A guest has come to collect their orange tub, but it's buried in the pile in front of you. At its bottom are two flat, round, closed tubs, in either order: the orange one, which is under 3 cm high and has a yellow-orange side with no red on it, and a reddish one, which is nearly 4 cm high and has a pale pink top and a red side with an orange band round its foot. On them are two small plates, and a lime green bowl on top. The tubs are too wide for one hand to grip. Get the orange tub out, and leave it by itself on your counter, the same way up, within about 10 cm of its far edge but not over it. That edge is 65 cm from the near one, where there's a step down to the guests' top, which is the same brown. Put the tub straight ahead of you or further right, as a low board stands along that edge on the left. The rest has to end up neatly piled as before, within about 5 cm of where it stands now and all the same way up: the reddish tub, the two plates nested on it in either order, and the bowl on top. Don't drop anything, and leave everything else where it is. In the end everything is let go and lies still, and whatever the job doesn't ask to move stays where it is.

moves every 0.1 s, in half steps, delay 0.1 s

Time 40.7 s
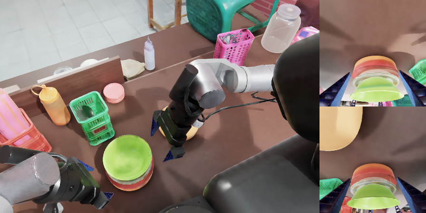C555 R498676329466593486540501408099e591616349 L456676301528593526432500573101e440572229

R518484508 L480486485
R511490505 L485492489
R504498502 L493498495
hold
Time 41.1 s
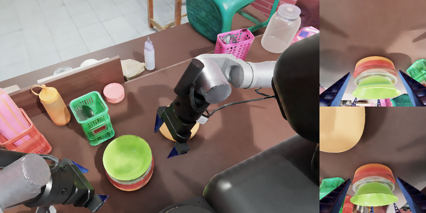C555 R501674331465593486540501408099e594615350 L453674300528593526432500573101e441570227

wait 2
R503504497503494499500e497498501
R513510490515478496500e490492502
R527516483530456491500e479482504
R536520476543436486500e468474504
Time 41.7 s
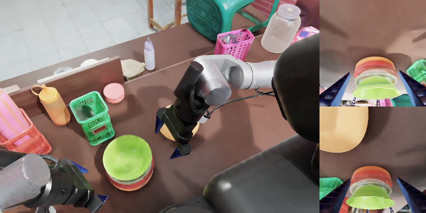C555 R503675330469594489550506414099e592614351 L453674299528593526432500573101e441570227

R545522482549422482500e462468503
R553520492553414477500e460462502
R557514509557412474500e460460502
R554508516553414473500e461460499
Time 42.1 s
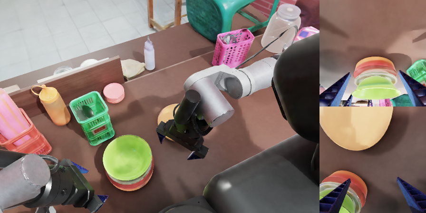C555 R513679329483598512590520461099e586607351 L453674299528593526432500573101e441570227

R548502525549422473500e466462498
R540496528543434475500e471466496
R531494524533450479500e477474497
R517494516519470486500e486484498
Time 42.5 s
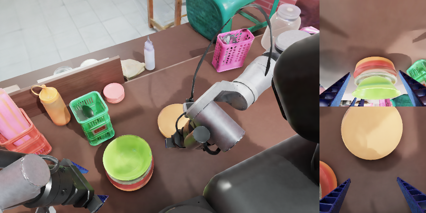C555 R523679334489592536599506516099e580600351 L453674299528593526432500573101e441570227

R507498505507488494500e492494499
hold
hold
hold
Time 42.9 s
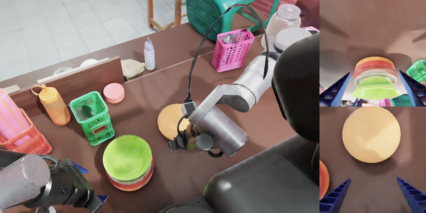C555 R524678336489591541597500525099e578599351 L453674299528593526432500573101e441570227

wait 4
R498508506502500501500
R496516509
R495532517504502500500
R494542524e491504496
R495548528504502500500e495506496
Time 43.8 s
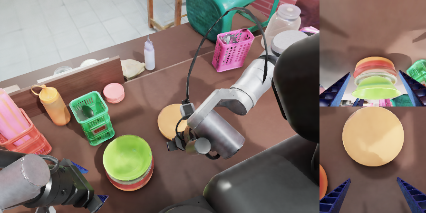C555 R523684338488590542597500526099e578600350 L453674299528593526432500573101e441570227

R492544538506502501500
R492532534
R495516533
R493506532
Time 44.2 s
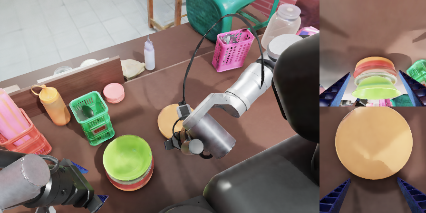C555 R521690344488589545597500526099e577602350 L453674299528593526432500573101e441570227

R497502533
R497502533502504501500
R493500536
R489498552504502502500
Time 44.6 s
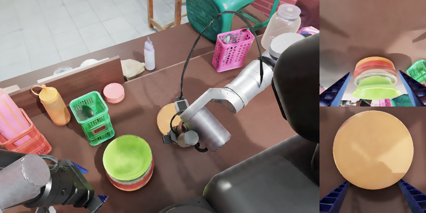C555 R520691349488588545597500525099e579601351 L453674299528593526432500573101e441570227

R488498564506502502500
R486498573507502503500
R485500576506502501500
R492500555
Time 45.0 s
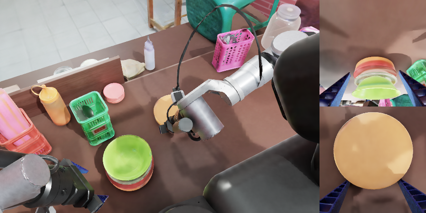C555 R517691361487587548596500526100e580600351 L453674299528593526432500573101e441570227

R491498553504504502500
R487500562506502502500
R491498551506504502500
R490500550
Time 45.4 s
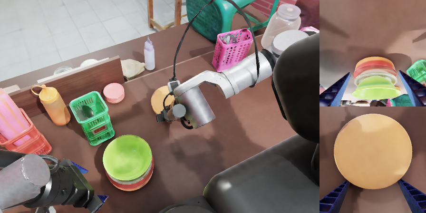C555 R514691372487585551597500525100e579600351 L453674299528593526432500573101e441570227

R484500563504500502500
R491498553506504502500
R490498550506502502500
R483500560504500502500
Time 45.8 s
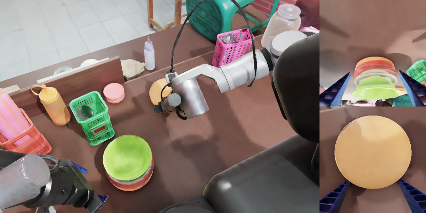C555 R512691382486583554597500525100e578600351 L453674299528593526432500573101e441570227

R494500550
R494500541504504502500
R488500543
R493500543504502502500
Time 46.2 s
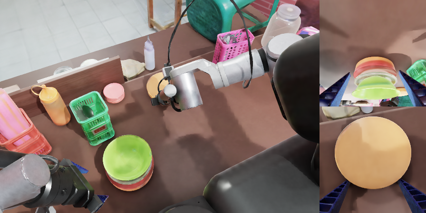C555 R509691392485582556597500526100e576601350 L453674299528593526432500573101e441570227

R496500531
R501498503
R506496485
R508472477
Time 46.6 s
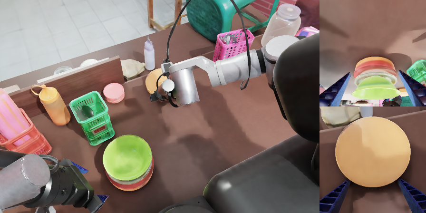C555 R508690395485581557597500525100e575601349 L453674299528593526432500573101e441570227

R509450478
R506436481
R503434484
R501448492
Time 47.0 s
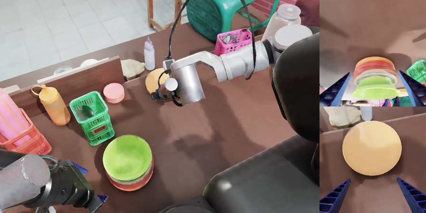C555 R510681390486581557597500525100e578596352 L453674299528593526432500573101e441570227

R502464496
R503484497
R502494501
hold
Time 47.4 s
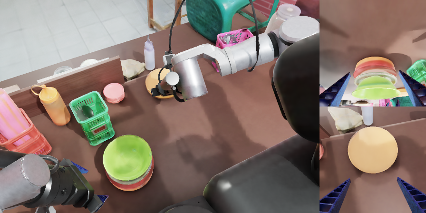C555 R510675389485581557597500526100e580592353 L453674299528593526432500573101e441570227

hold
hold
hold
hold
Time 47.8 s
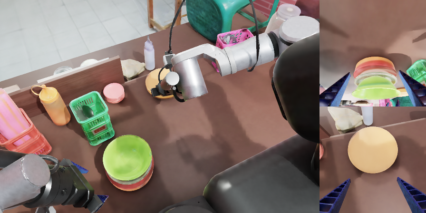C555 R510675389485581557597500525100e580592353 L453674299528593526432500573101e441570227

hold
hold
hold
hold
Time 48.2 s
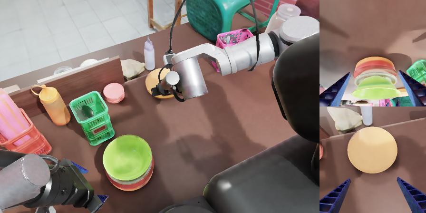C555 R510675389485581557597500525100e580592353 L453674299528593526432500573101e441570227

hold
hold
hold
hold
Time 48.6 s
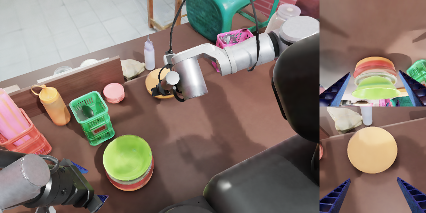C555 R510675389485581557597500525100e580592353 L453674299528593526432500573101e441570227

done
